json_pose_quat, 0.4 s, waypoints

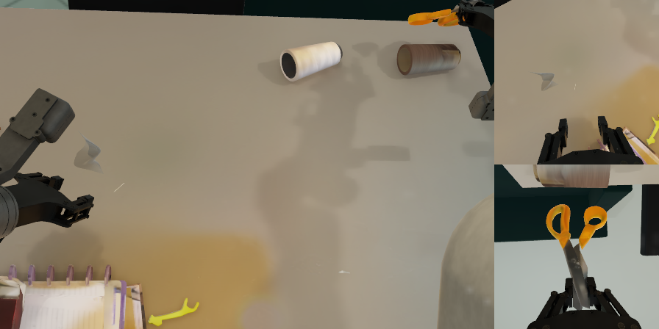R 773 -303 190, 90 3 -43, -3 100 0, 18. L 447 302 153, 59 -42 -69, -57 -82 1, 41. Camera -1 194 854, 57 -13 -81, -8 -99 11
{"right": {"position": [0.773, -0.303, 0.190], "rotation": [0.535, -0.009, 0.845, 0.009], "gripper": 0.018}, "left": {"position": [0.447, 0.302, 0.153], "rotation": [0.120, 0.878, -0.276, 0.372], "gripper": 0.041}}

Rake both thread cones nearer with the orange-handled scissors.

{"right": {"position": [0.792, -0.306, 0.154], "rotation": [0.536, -0.015, 0.844, 0.012], "gripper": 0.000}, "left": {"gripper": 0.042}}
